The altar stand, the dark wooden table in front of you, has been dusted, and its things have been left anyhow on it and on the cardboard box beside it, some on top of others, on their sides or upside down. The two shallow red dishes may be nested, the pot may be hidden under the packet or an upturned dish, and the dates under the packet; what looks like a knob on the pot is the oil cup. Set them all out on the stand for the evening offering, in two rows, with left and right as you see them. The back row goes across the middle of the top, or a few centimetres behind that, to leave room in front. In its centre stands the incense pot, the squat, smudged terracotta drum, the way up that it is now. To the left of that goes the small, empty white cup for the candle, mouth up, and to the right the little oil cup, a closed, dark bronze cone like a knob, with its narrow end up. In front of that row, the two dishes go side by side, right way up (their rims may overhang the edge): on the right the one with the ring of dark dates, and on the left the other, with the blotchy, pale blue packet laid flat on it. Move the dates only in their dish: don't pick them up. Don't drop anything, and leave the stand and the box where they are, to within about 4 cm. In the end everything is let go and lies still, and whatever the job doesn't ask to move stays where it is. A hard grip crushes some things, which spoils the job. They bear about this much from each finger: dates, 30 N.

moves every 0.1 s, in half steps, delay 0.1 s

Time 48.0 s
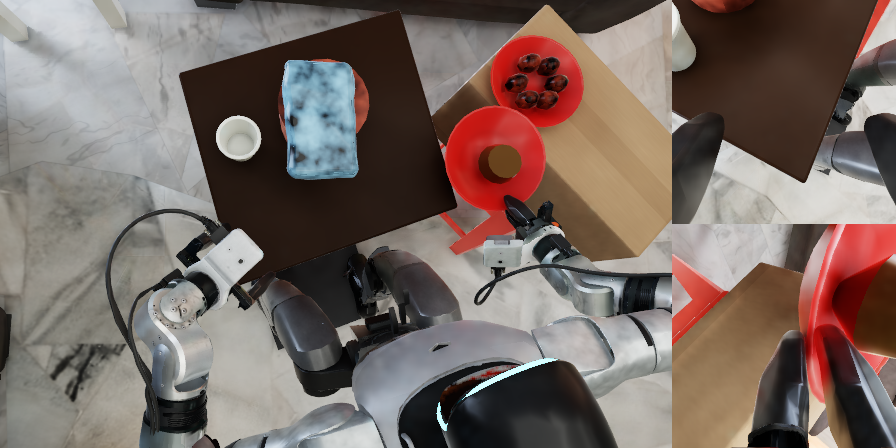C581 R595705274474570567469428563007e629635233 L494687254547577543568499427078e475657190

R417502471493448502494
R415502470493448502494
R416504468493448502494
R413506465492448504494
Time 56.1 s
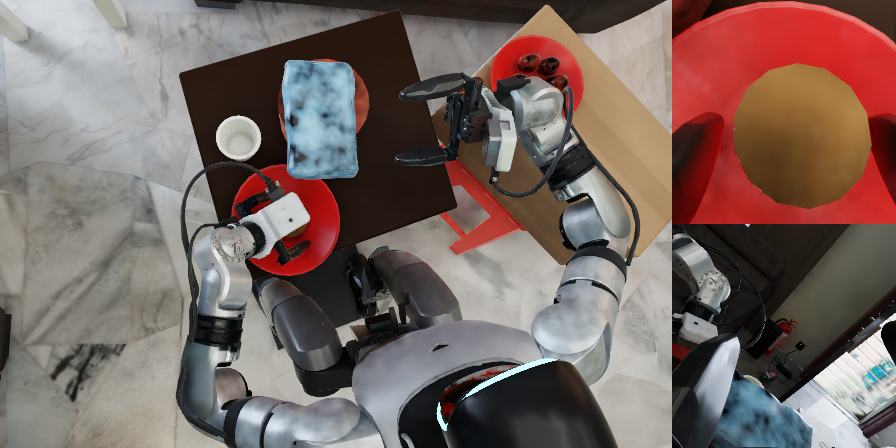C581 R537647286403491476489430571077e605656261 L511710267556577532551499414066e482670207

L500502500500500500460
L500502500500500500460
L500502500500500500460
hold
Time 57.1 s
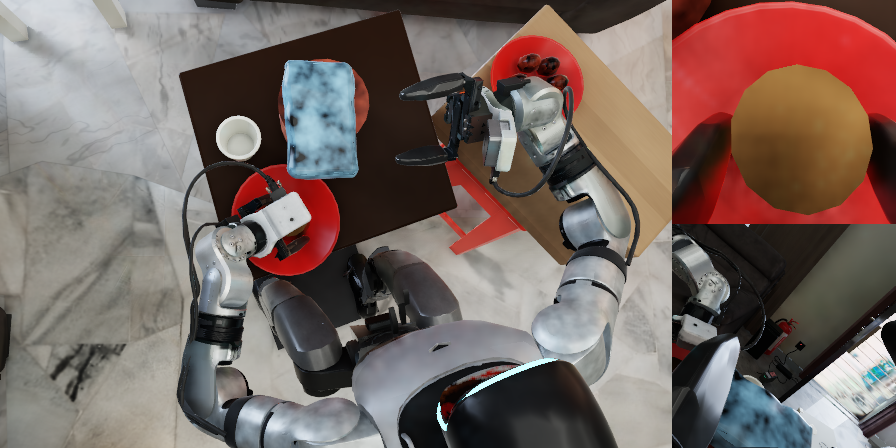C581 R537647287403491477490431572077e606656261 L511710267555577532551499414065e482670207

R479504488487504501500 L504432495496496483490
R481510489489502500500 L510406491494492466490
R488508493494500500500 L515394482486488441490
R493508495 L522392476480486422490
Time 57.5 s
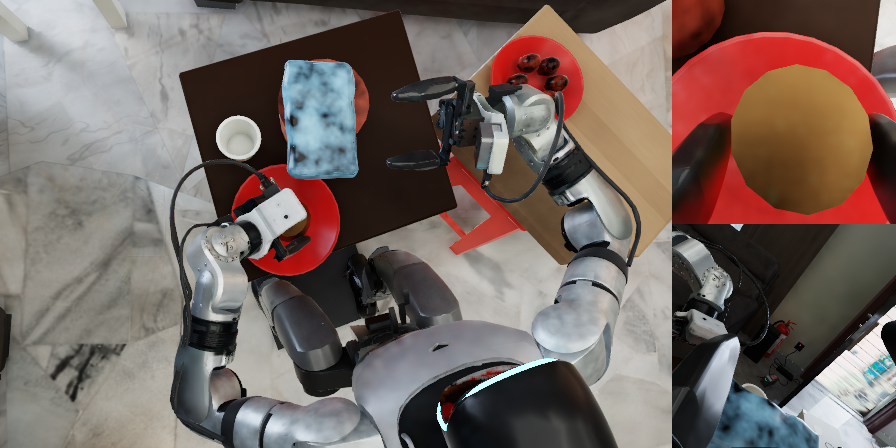C581 R534647285403488480492435576077e606656260 L512698266565570531554487417065e481669207

R498508495 L527388480480486411490
R497508497 L526384488481486408490
R497506497 L528380504486488407490
R497506497 L528380517486490405490
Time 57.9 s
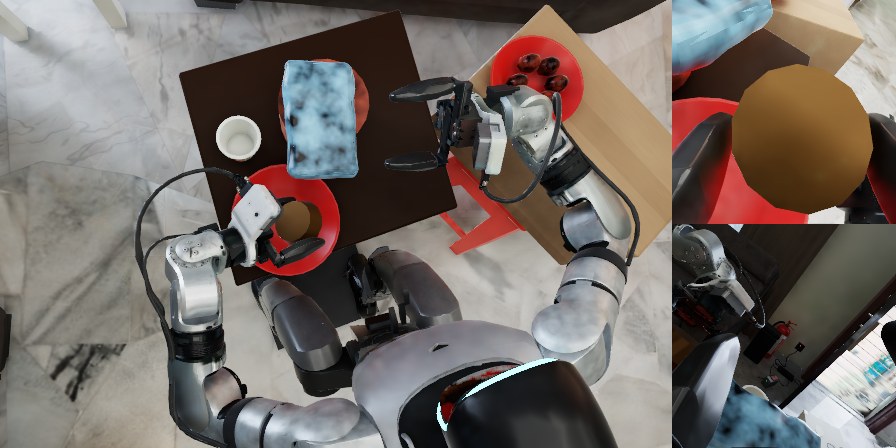C581 R533647285403488479492435576077e606656260 L516680264589532532545451425065e482670208

R499506497 L527382536489492404490
R499504497 L527382548491494405490
L524386560490498407490e543514563
L521386563490502407490e552510567
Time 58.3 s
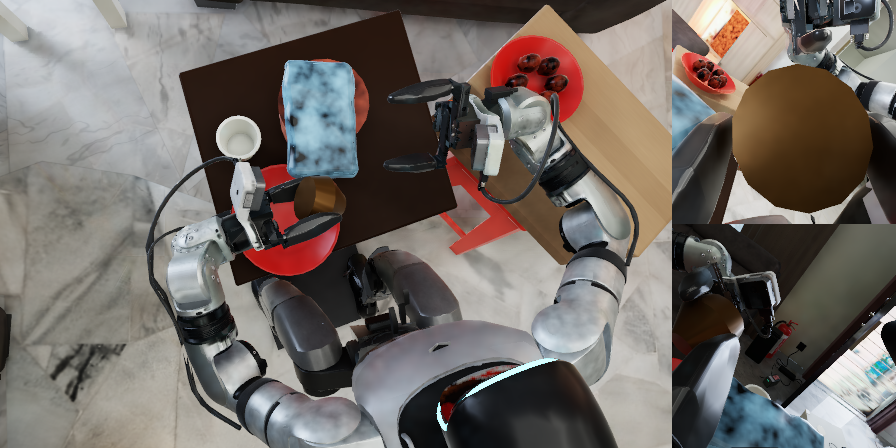C581 R533648285403488479492436576077e606657260 L522661273591483537514429431065e490674216

L518394565491504411490
L518402560491506415490
L509428544493504438490
L505448527497504456490
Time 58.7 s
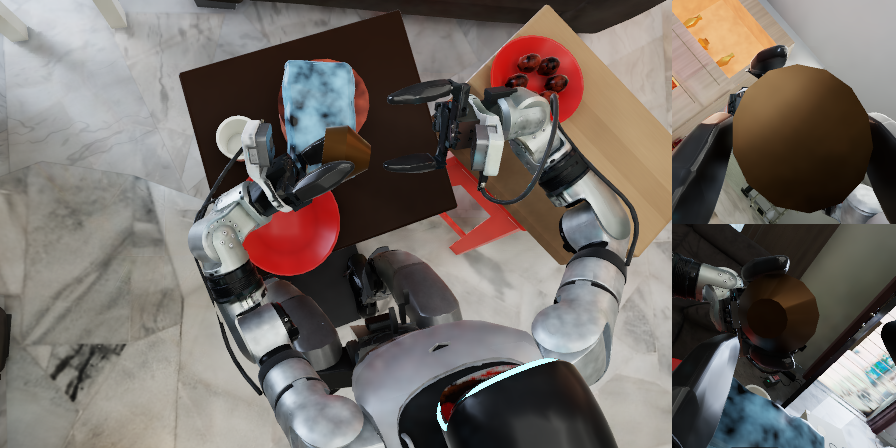C581 R533648285403488479492436576077e606657260 L525646285574444539478426436065e499675226

L500470511500504478490
L502478501504504491490
L502484494505504498490
L503484493505504498490
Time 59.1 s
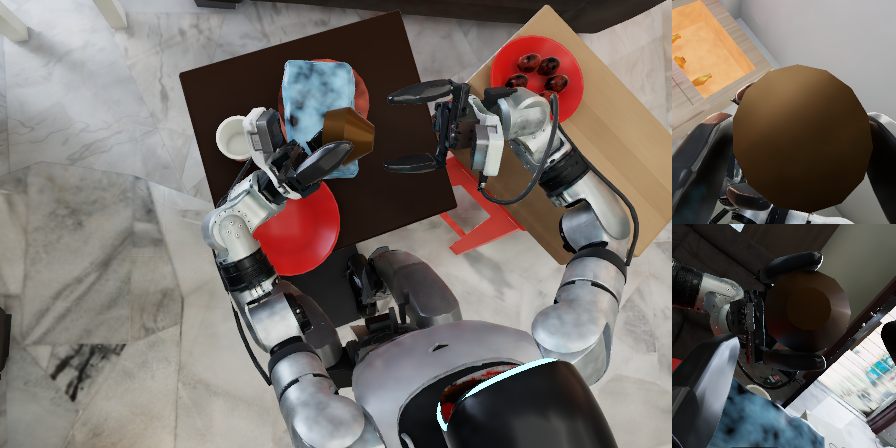C581 R533648285403488479492436576077e606657260 L525644287569439541472427438065e502675228

L503484493505504498490
L505484493505504498490
L505488493505502498490
L504492495
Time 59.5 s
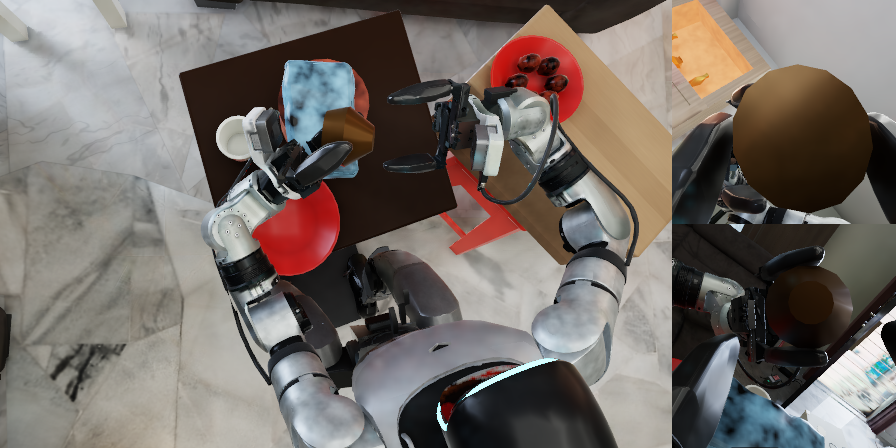C581 R533648285403488479492436576077e606657260 L525643286568438539471428437065e502675228

L503496497
hold
hold
hold
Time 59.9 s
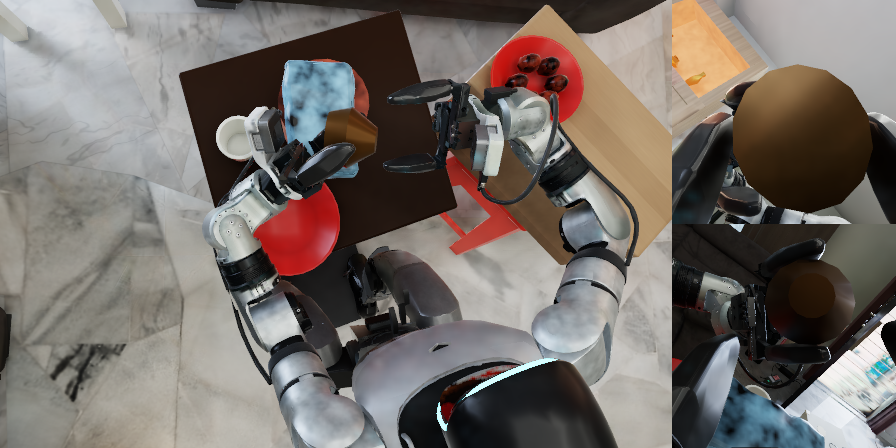C581 R533648285403488479492436576077e605657261 L525642286568438538470429437065e502675229

hold
R496498500509498499500
R489496500516496497500
R478492502532494495500
R471488504541494494500
R460492500529496496500
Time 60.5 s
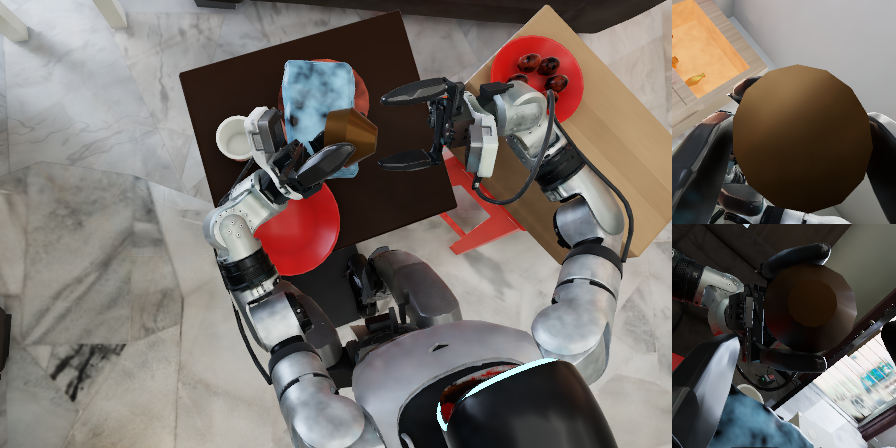C581 R530646285404493475488425565077e602656262 L525642286568438538470429437065e502675228

R453498493514500497500
R450500490
R453498489
R465496491
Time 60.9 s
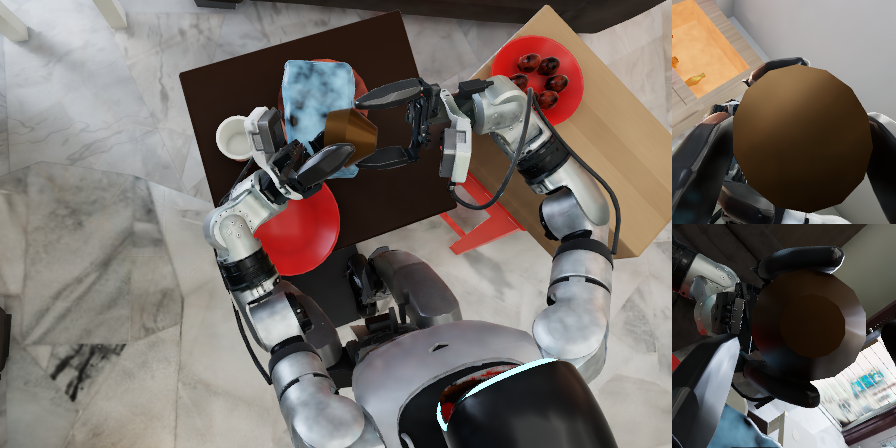C581 R522646283404496474487422561077e598656265 L525642286568438538470429437065e502675228

R476496495
R486496497503500499460
R493496497502498501460
R496496499502498501460
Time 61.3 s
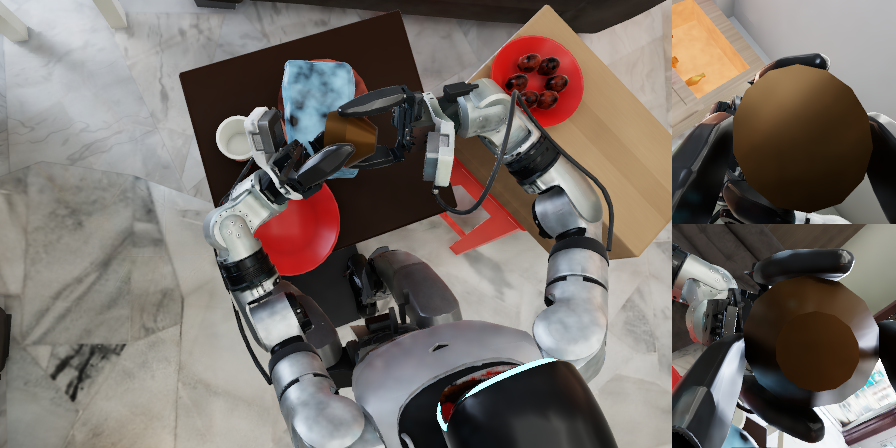C581 R519646283403496475487422561066e596656265 L525642286568437538470429437065e502675228

R498496499502498501460
R498496499502498501460
R499496497
R499496497
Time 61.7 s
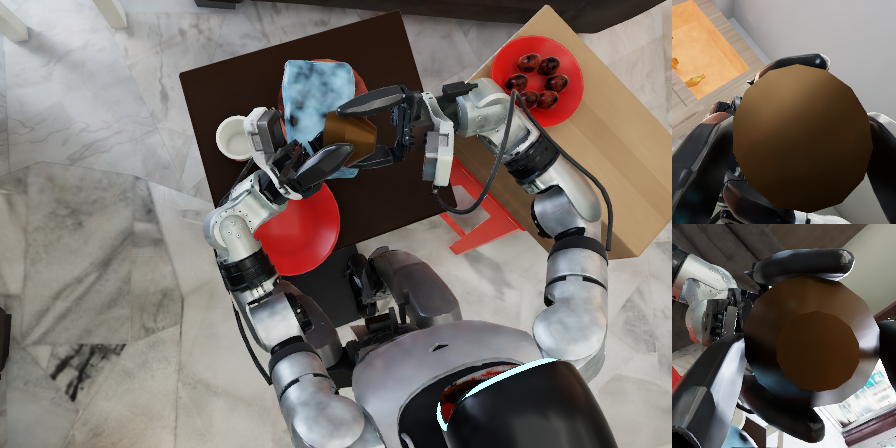C581 R519646283403496474487422561066e596656266 L525642286568437539470429436065e502675228

R499496497
R499496497
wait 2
L502500501499502502514
L502500501499500502514
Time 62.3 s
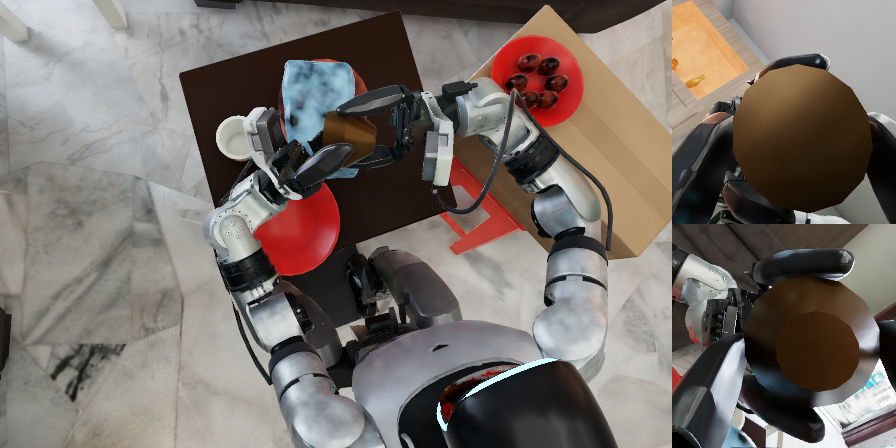C581 R519646283404496474487422561066e595656266 L525642286568437538470429436065e502675228

L499500502499500502512
R501498503 L497502503
R501498503 L496502500
R501498503
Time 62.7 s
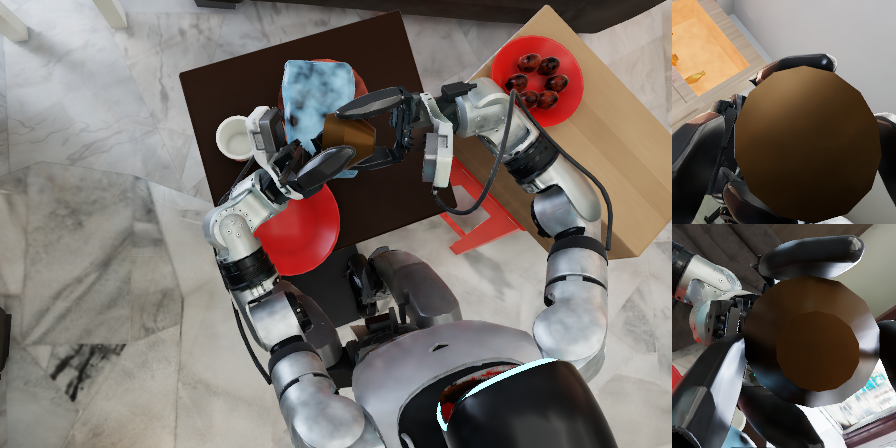C581 R519646282404497473486421560066e595656266 L525642286569438538470429437077e502675228

hold
L485512494
R501502503 L474524488501498498500
L456544479
L449556472
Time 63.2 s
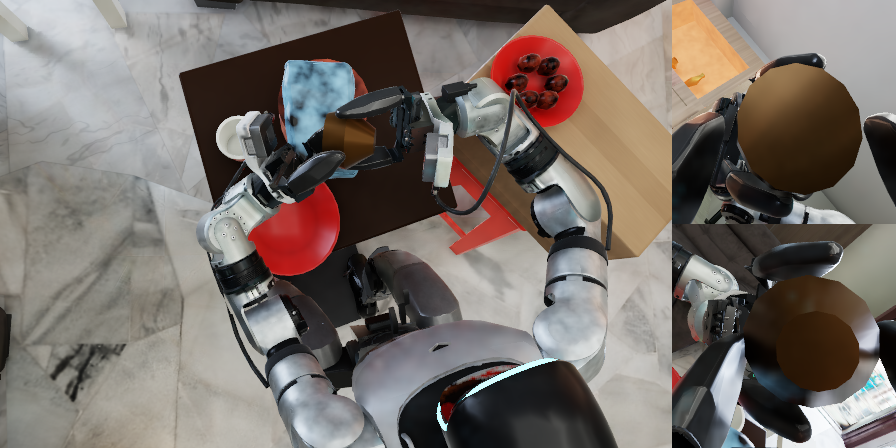C581 R519646282404496473487421560066e595656266 L521645284568437538470430436077e499675226

R501502503 L460552476509488522500
L481542482519476546500
R511516517490508492490 L496532488531466565495
R522528532480516484490 L502528490536464574495
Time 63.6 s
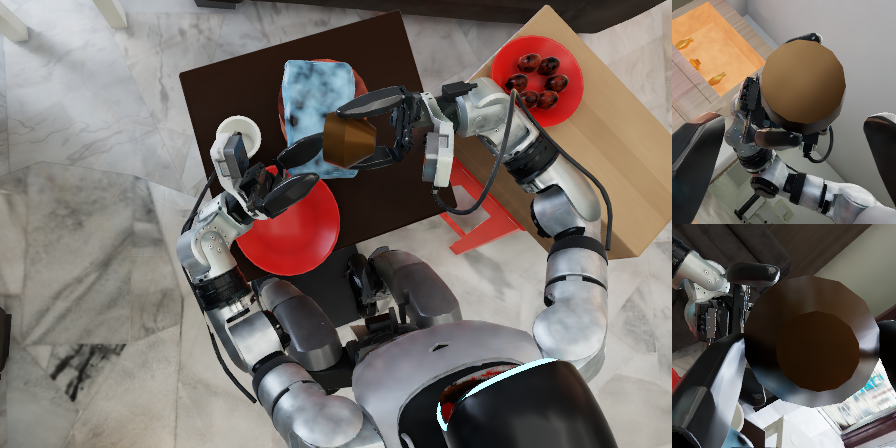C581 R519646283403496474487422561066e597655265 L515653280575448541492431428076e494675221

R541550556466532472490 L505530491538464576493
R553564569454540463490 L507534492539464579500
R561576576447546459490 L507536494539466579494
R561580576445548460490 L507536494540466581500
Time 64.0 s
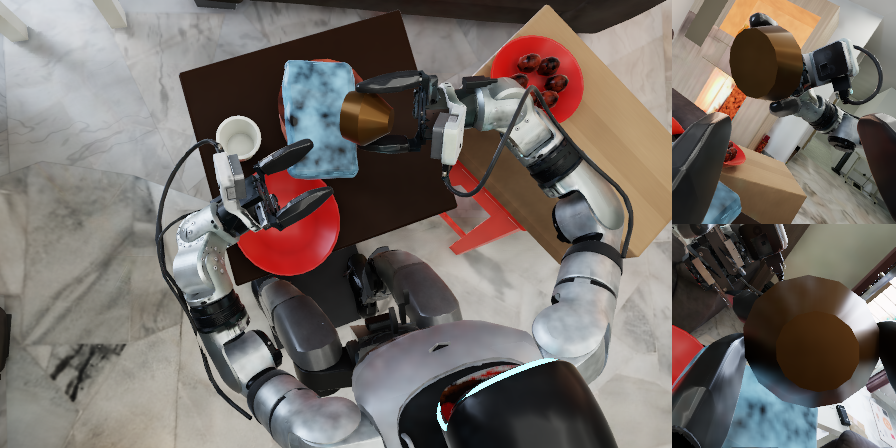C581 R528656295401512496489441580066e604653263 L517659278583475549535454418068e492677214

R562582573446552461490 L506538496540466581495
R565584571446554461490 L504538495540468581500
R565588565448556461490 L504536495540468581494
R564590563448556461490 L502536494540470581495
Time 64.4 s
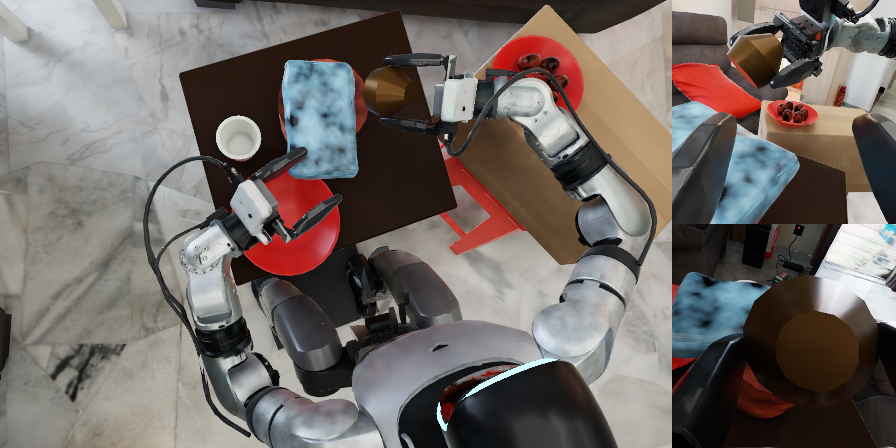C581 R539671307409537519508470595066e607650262 L518667277579502562562496422062e491679206

R561592559450560462490 L502536494540470581494
R561596555451562460490 L500534496539470583500
R548604542453562461490 L498534495541472584495
R540610534453562459490 L495532496540474586500
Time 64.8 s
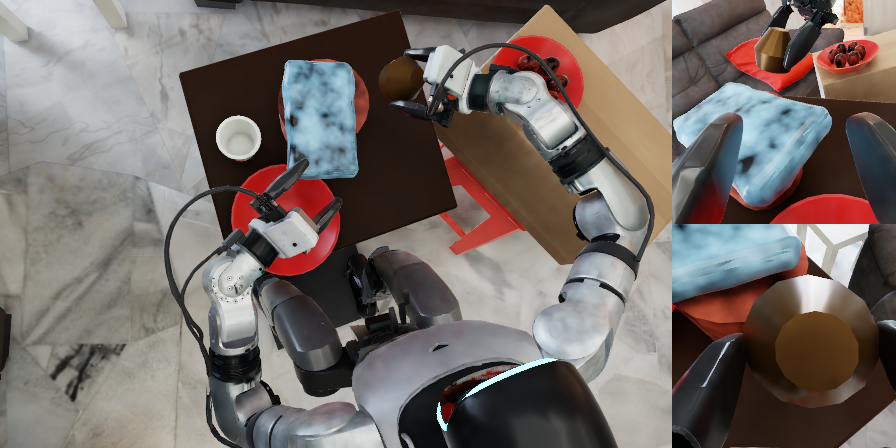C581 R547686316429562534538493592066e603650264 L519674276561521576565542437055e492679198

R532612523456564458490 L493532495540474586500
R530612516459564455490 L494530493539474583500
R529600507468556460490 L494526493539476583500
R528586504477546466490 L491524495541478584500
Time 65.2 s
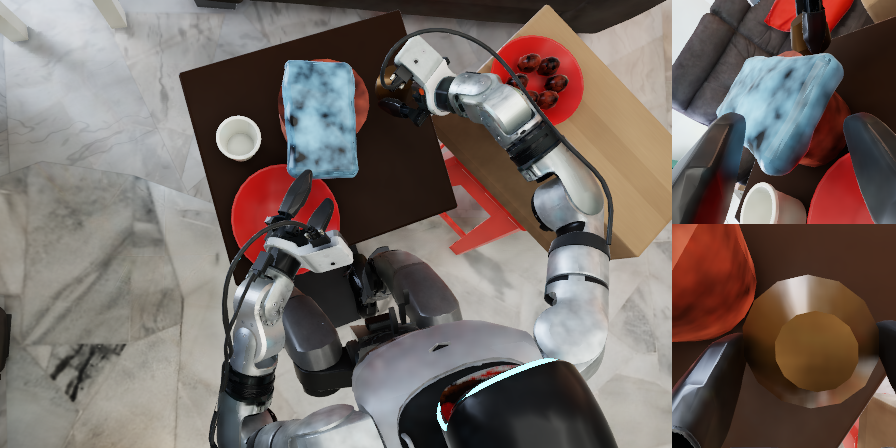C581 R549705318458584535567502574066e591653268 L518680275537527589542581458054e493679191

R526560505489528479490 L491520496538478581500
R519540507499512487490 L491520495536480575500
R517520513505502491490 L491512496528484557500
R510514508505498493490 L491510495519490541500
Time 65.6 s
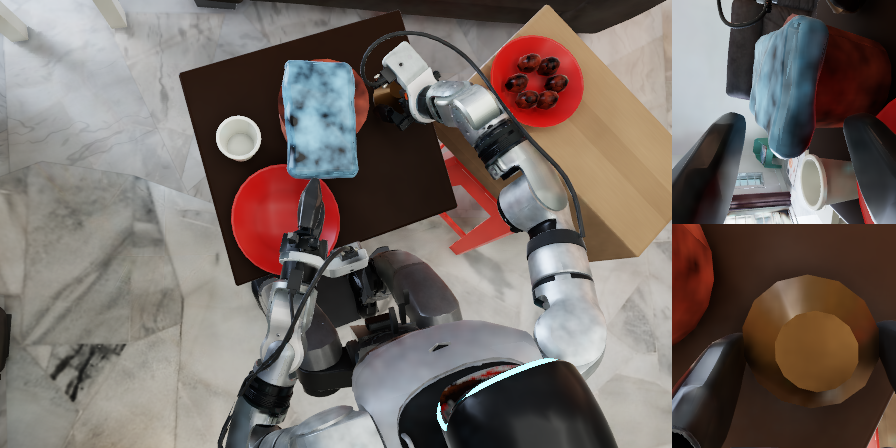C581 R551713318469588535576501565066e583655268 L518683275518519597506598480054e495680187

R511510504502498494490 L493504495509494521500
R507504503502498494490 L495504496503496510500
R508504501502496494490 L495502496
R508504501500496494490 L495504496
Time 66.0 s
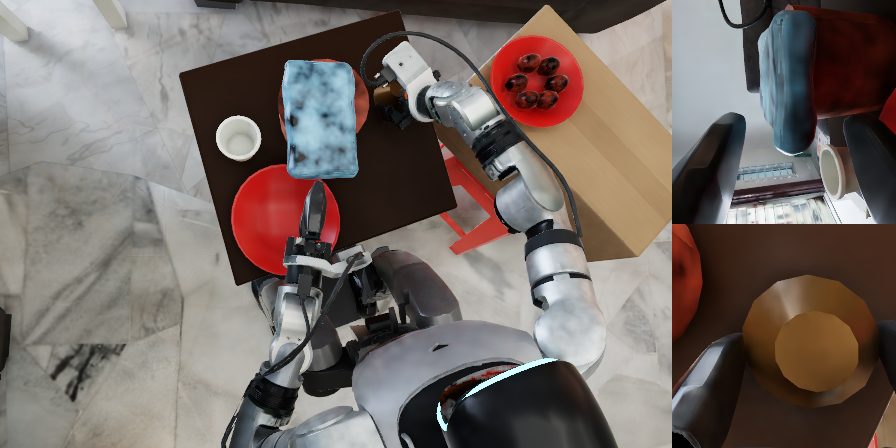C581 R551714319469588536577501564067e582655268 L518684275515517597497599484054e496680186

R506504500500496494490 L494502498
R509504499500498494490 L494502498
R507504498500498494490 L496502499
R505502498
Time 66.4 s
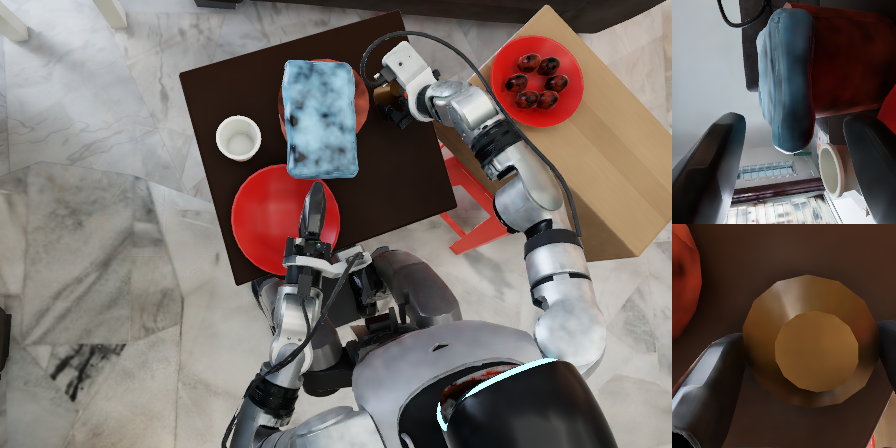C581 R551714319469588536576499565067e582655268 L517684275515517597497599483054e496680186

R505502498
R505502498
R503502499
hold
hold
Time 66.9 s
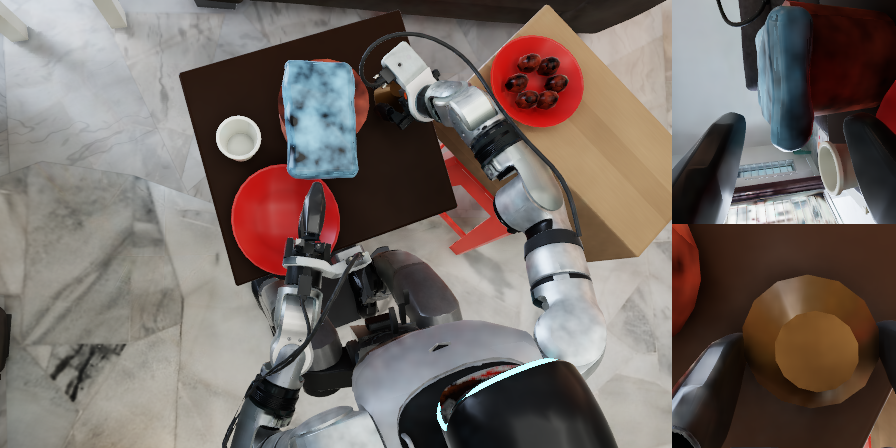C581 R551714319470588536575499566067e582655268 L517684275514517598497599483054e496680186

hold
hold
R503502499500500500514
R503502499500500500512
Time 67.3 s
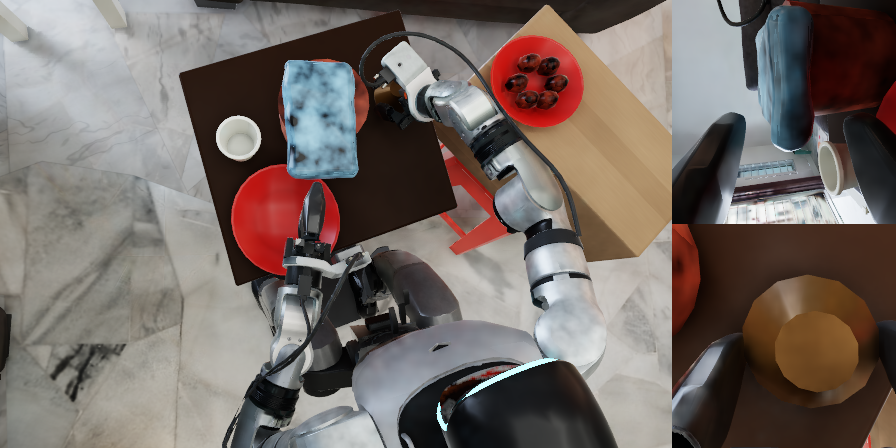C581 R552714319470589536575499566067e582655268 L517684275514517598497599483054e496680186

R500500500502500501511
R492494505
R492492505
R494494504
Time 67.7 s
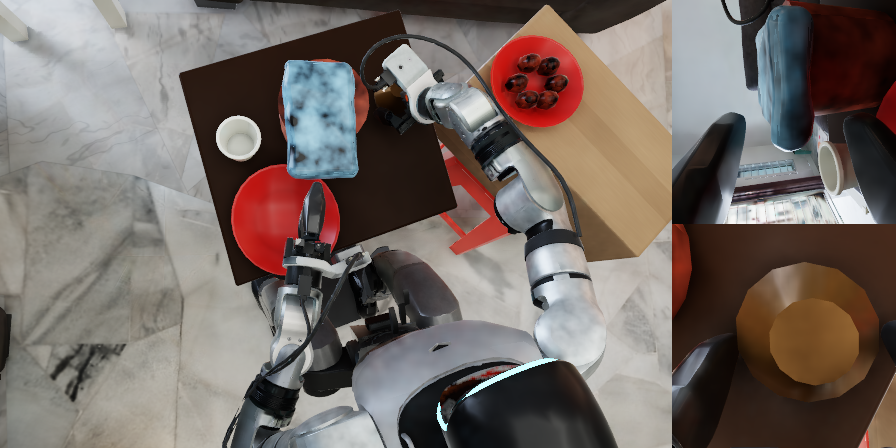C581 R552715319471589536575498566077e583655268 L517684275514517598497599483054e496680186

R496496500
R502484494 L500500506
R506472489 L501500515
R515446476498496499500 L503502531502500501500
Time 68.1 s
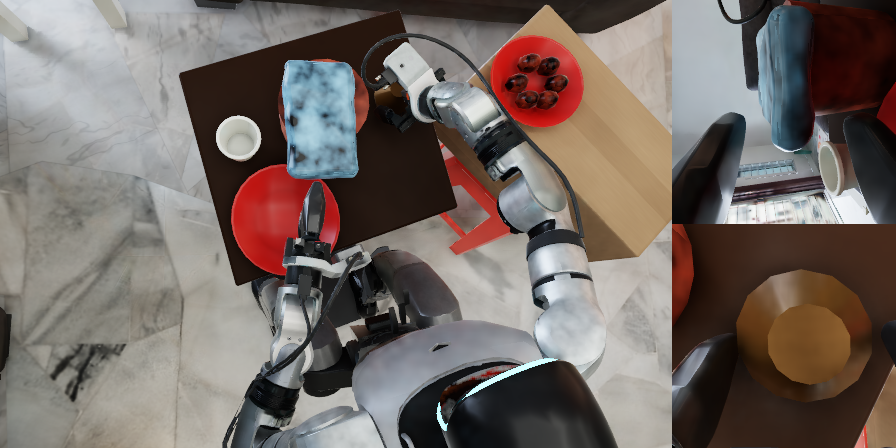C581 R554713319472588537576497565077e586655268 L517684276514516598497599484054e496680188

R518430464498492499500 L504506540
R555444457509472486481 L507510545
R581468454517452477481 L507514543
R612498463529448464474 L507514537
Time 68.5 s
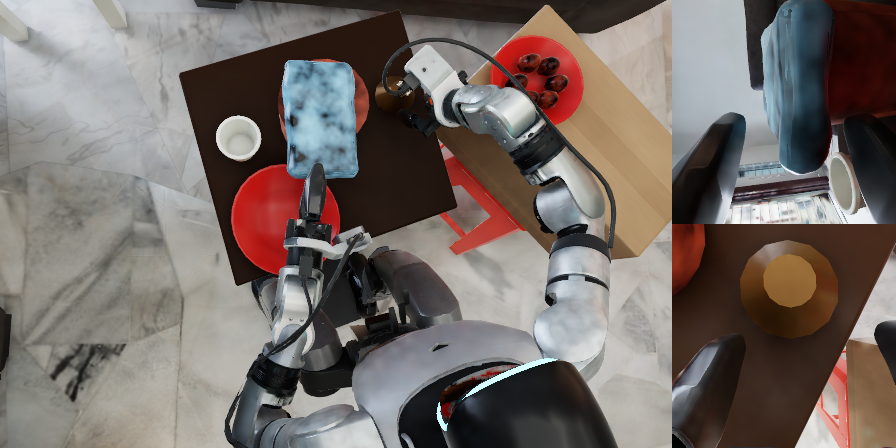C581 R565704313474589538567488573060e600652264 L518684283513515598496599486054e497682194

R617518473533450459484 L504512529
R622528482533458459478 L502508518
R628528490533460457485 L503504510
R632528490533464457487 L505500504
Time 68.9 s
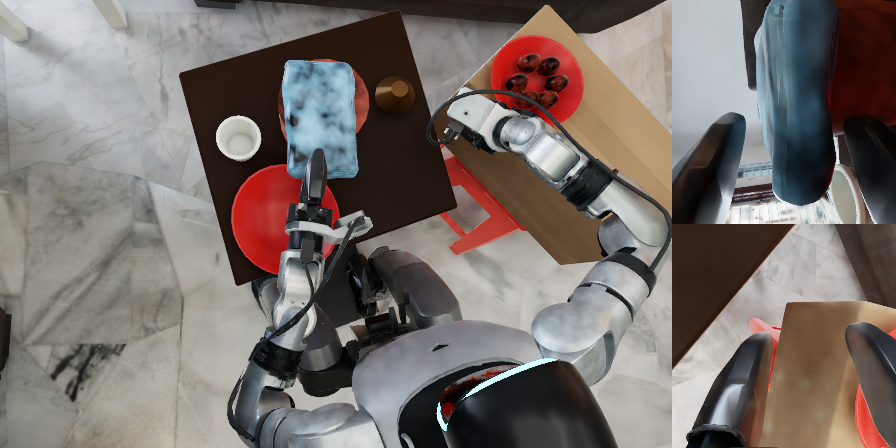C581 R589709308487587547541461583032e615648255 L518686287513516598496599484054e497683198

R636528489534464455494 L505498504
R629522491531466458500 L503498503
R625520491528470459500 L503498503
R596512495520480469500
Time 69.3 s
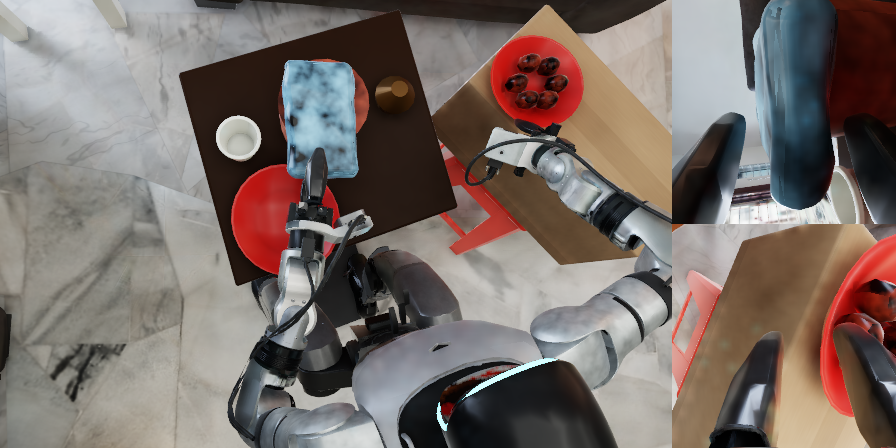C581 R611715305496580560512441580027e622645248 L518686287513516598496599484054e497683198

R567506497515486478500
R539500500507494488500 L502500501501500498460
R529500498504500491500 L500500500501500498460
R520498497500502494500 L500498500500500500460
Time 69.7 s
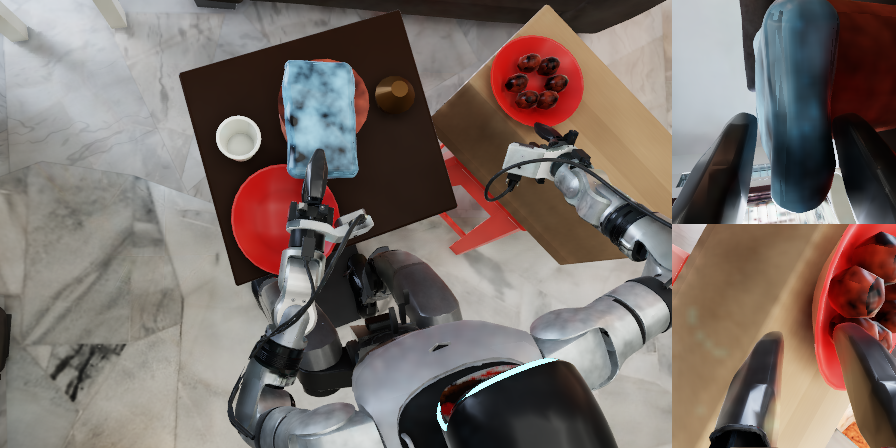C581 R617716305497577564502436577027e623646246 L518686287514516598497599484032e498683198

R520498497500502494500 L500498500502500501470
R518500496 L500498500502500501470
R518500496 L500498500502500501471
R513500499
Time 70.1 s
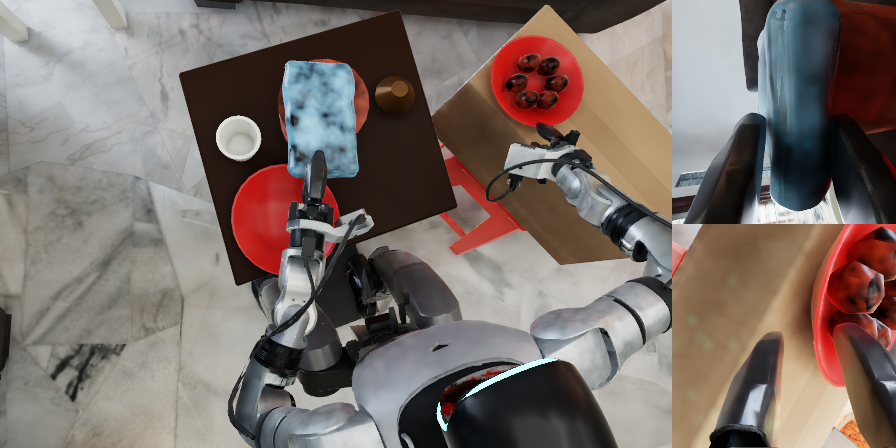C581 R618716305498577564501436577027e623645245 L518686287514516598497599484031e498683199

R509500499
R506500500
hold
hold
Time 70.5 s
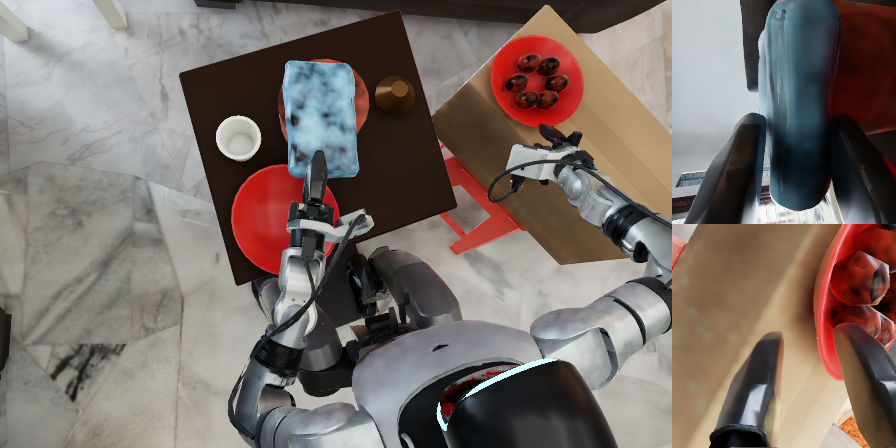C581 R619716304500577564501436577027e624645245 L518686287514516598497599485030e498683199

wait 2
L500484500
L500468500
L493454480511508498490
L486446458526514495490
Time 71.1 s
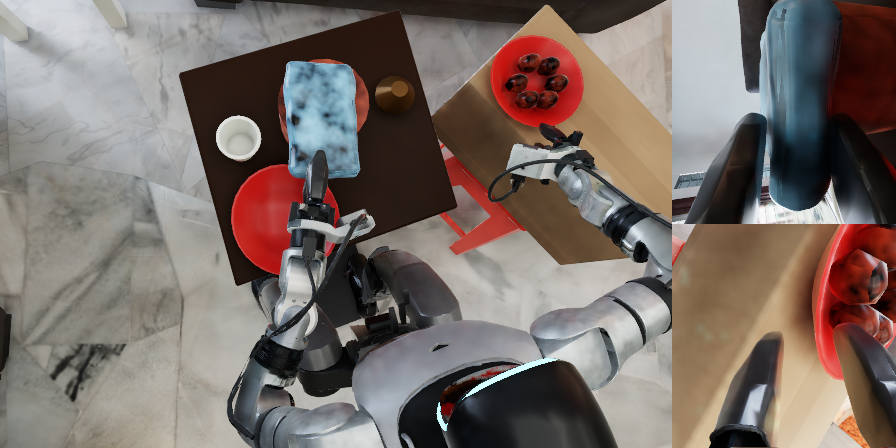C581 R619716305500577564501436577027e624645245 L518683286514515598496599485029e496681195

L474462422531518492490
L472470400536522490490
L466484387526520493490
L464488386522518493490
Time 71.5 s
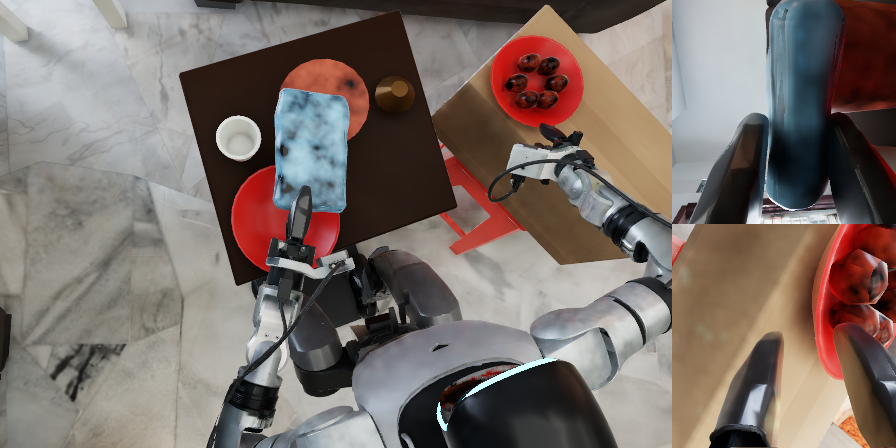C581 R619716305500577564501436577027e624645245 L512682269525502597497600499028e490673182

L464510403503514497490
L462526419491514501490
L466548453476508506490
L474558478471504508490e492482499
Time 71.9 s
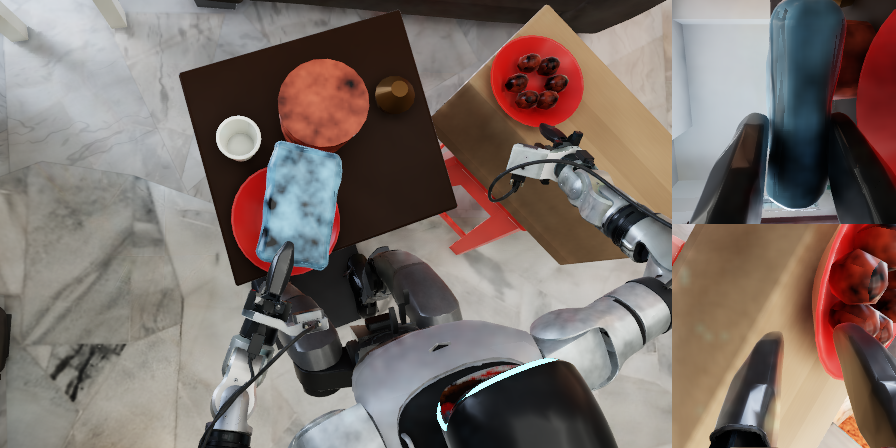C581 R619716305500577564501436577027e624645245 L507687253534507594496600494028e486661173

L482560497471500508490e500506506
L487562501471500508490
L491552501483498506490
L494546498490498503490
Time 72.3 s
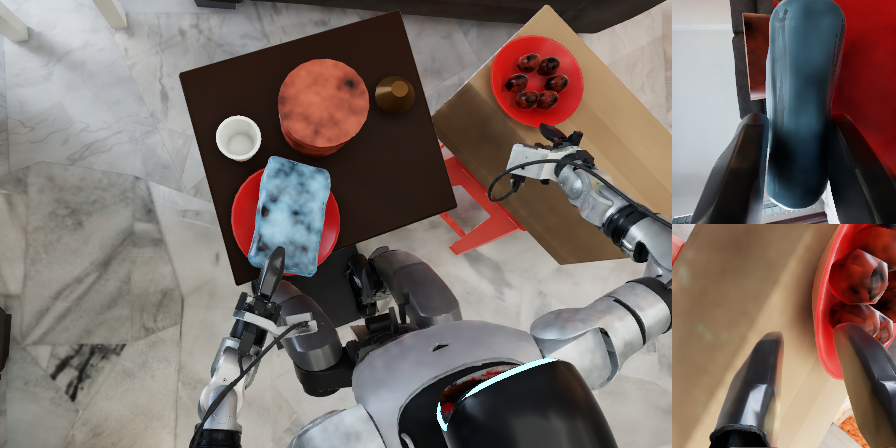C581 R619716305500577564501436577027e624645245 L505697253534522591491597480028e485661173

L495534496
L494524498
L495518496
L495514496
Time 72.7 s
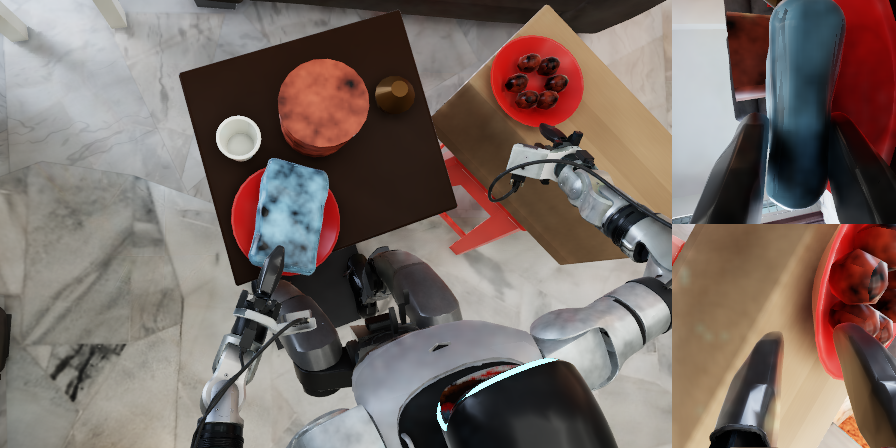C581 R619716305500577564501436577027e624645245 L505699254534521592492598481028e486664174

L496512494493498502490
L496512494494498500490
L496512494494498500490
L496512494493498502490
L496512494
L495510496
L495508496
L497508497
L497508497
L497508497
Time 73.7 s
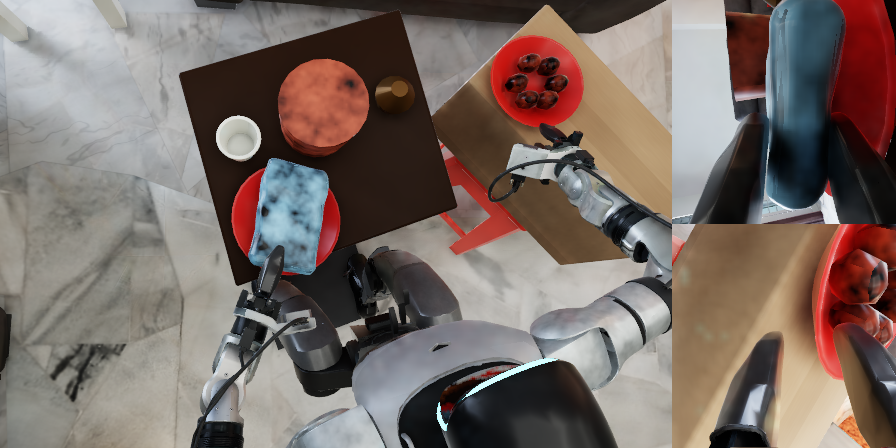C581 R619716305500577564501436577027e624645245 L505700254534521592492598480028e486664175

L499506497
L499506497
L499506497
L499504497
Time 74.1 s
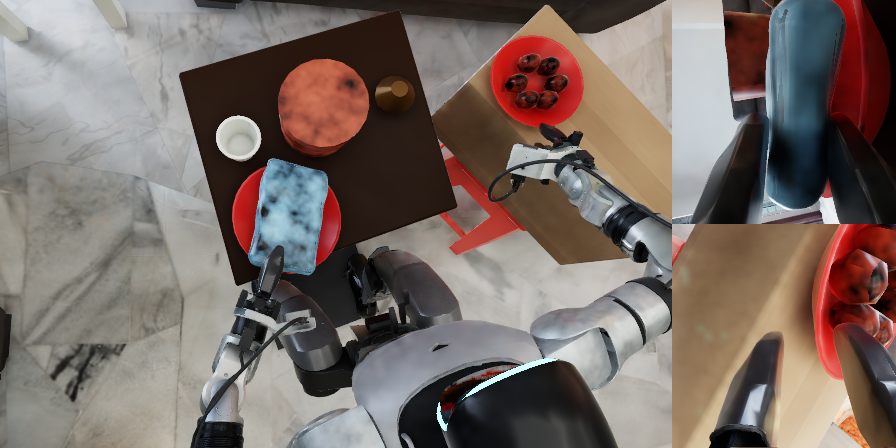C581 R619716305500577564501436577027e624645245 L505700254534522592492598480028e486664175

hold
L501500503490500503514
L502498505483500506512
L503496510465500513526
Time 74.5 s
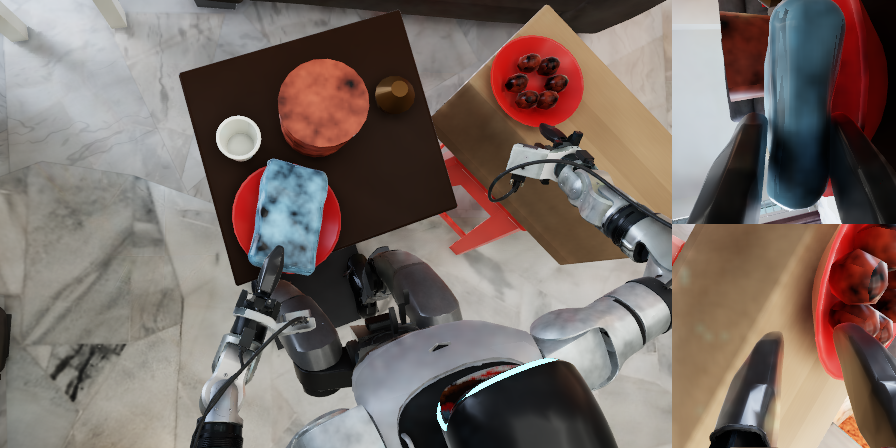C581 R619716305500577564501436577027e624645245 L504703253533532589488595470037e485662175

L509472522465500513518
L509476522458500514528
L510480525456498514520
L508484514456498514517
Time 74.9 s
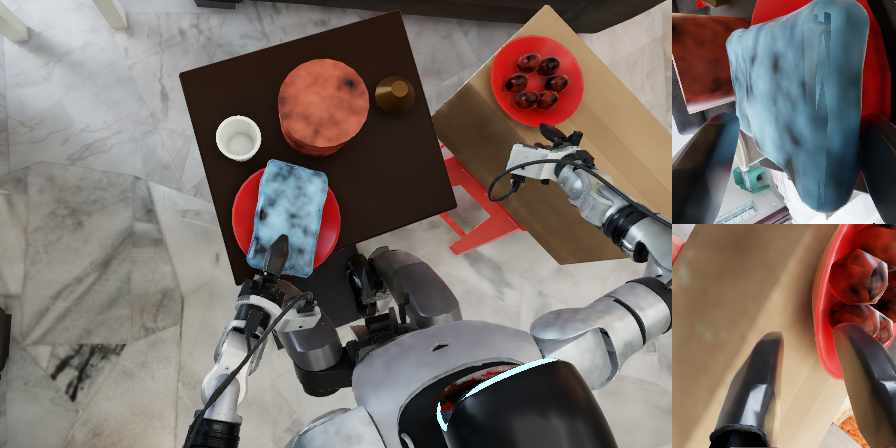C581 R619716305500577564501436577027e624645245 L505701255529558576478581446070e481660178

L504486501454498515508
L504484495456500514505
L506482496456500514500
L503466499469500510500
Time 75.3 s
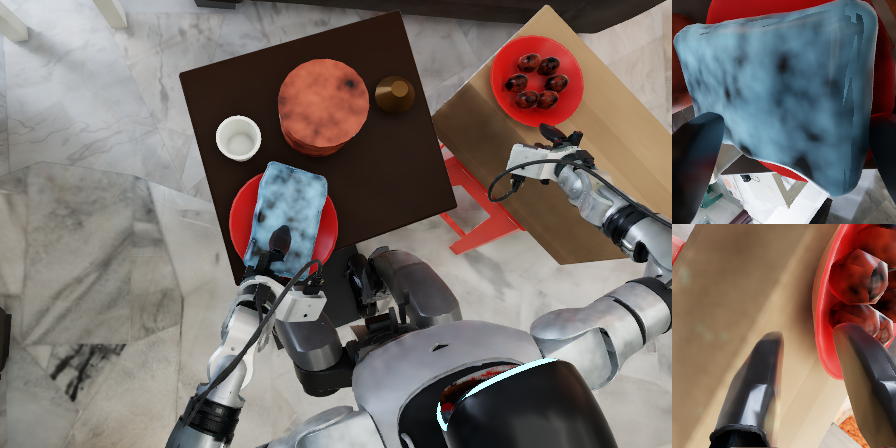C581 R619716305500577564501436577027e624645245 L503702253518583552470555422078e477659186

L497452501476500506500
L487436500491500501500
L480422507
L485430511512502496500
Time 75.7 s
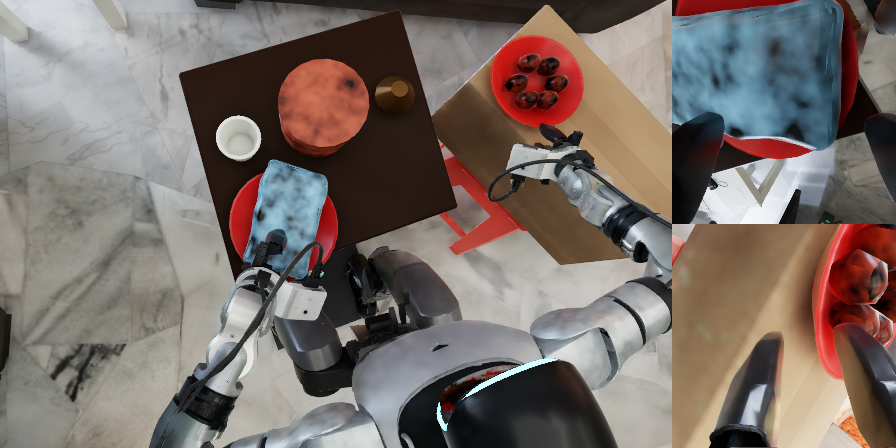C581 R619716305500577564501436577027e624645245 L499696249513592537469539413078e475655190

L495440519517504494500
L504458523517504494500
L503470525517502496500e502506501
L505476526516502497500e500512504
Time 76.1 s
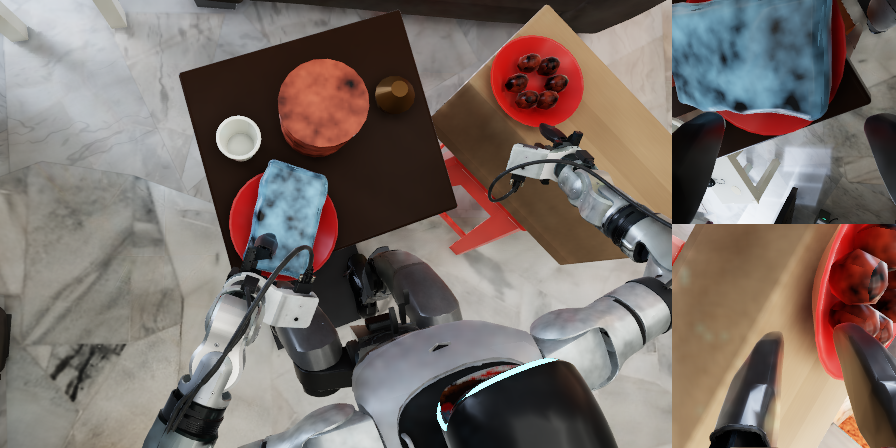C581 R619716305500577564501436577027e624645245 L498691248515592537469540414078e474651189

L505478526518502498500
L503478525517502500500
L505480526518502498500
L506484519513502499500
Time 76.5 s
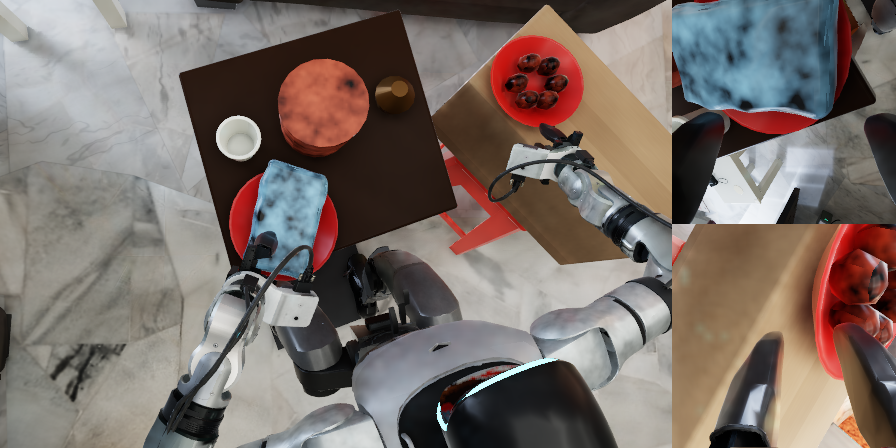C581 R619716305500577564501436577027e624645245 L498690250515590541469543415078e474652189

L504490512507502498500
L502494507
L501498503
hold
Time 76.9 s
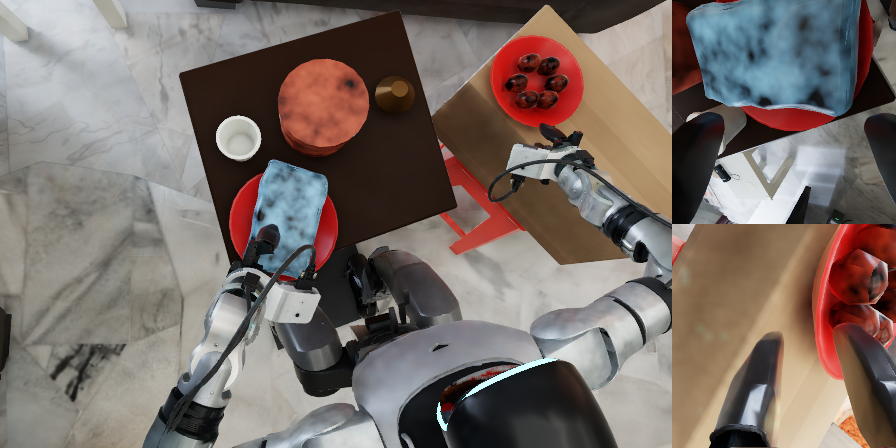C581 R619716305500577564501436577027e623645245 L499688251516589544468546417078e474652189

hold
R502502507
R506506513
R507512526503500499500
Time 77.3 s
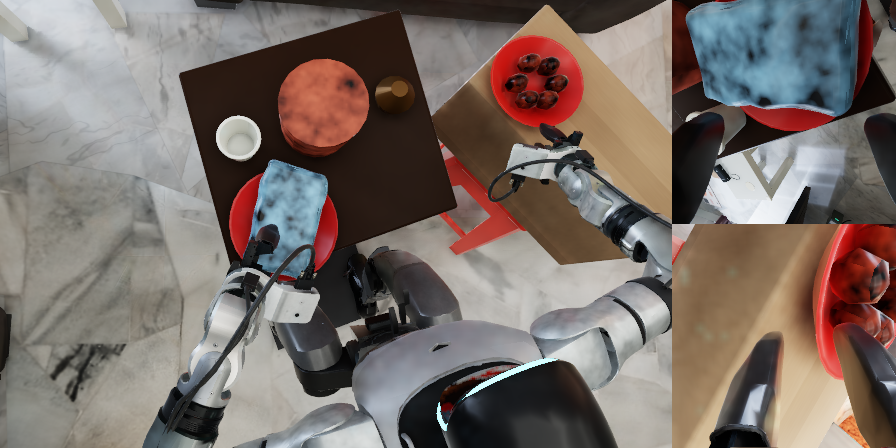C581 R620716305500577564501436577027e623647246 L499688251516589543469546417078e474652189

R508516535
R506520534
R509520527
R506516517
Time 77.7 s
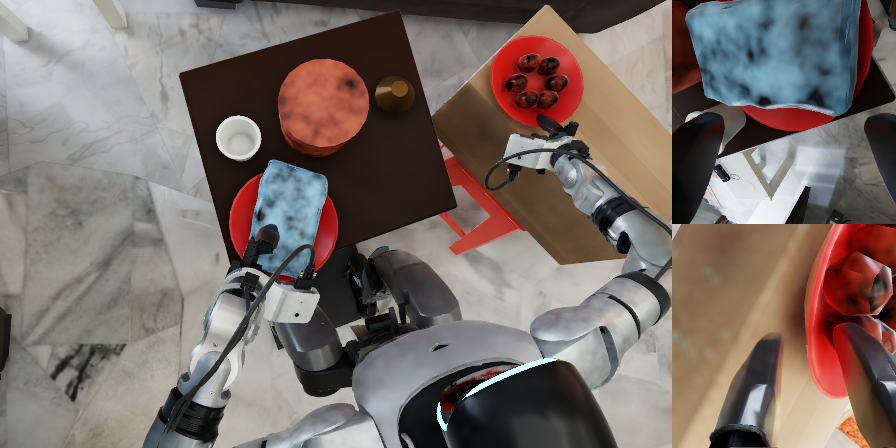C581 R620720311500576565502435576027e620652248 L499688251516589543469546417078e474652189

R504510512
R504502508501500498473
R500500504501498498473
R499498504500498500486
